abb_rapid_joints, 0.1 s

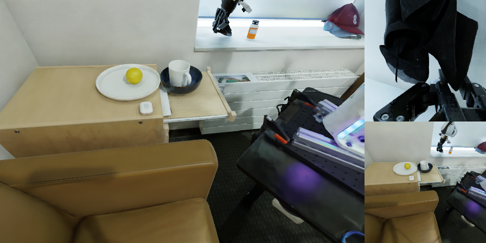R joints -30 49 10 -86 10 150 -95, 731 -263 134, 32 10 -94, -83 50 -23, 19. Camera 110 626 487, 47 -51 -72, -69 -72 6
MoveAbsJ [-30.4,49.2,10.1,-85.7,9.9,149.6,-95.3], vmax, fine, tool0;
g_MoveTo 18.8;

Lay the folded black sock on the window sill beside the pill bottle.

MoveAbsJ [-29.7,49.2,10.4,-87.9,10.2,151.2,-94.8], vmax, fine, tool0;
g_MoveTo 0.0;
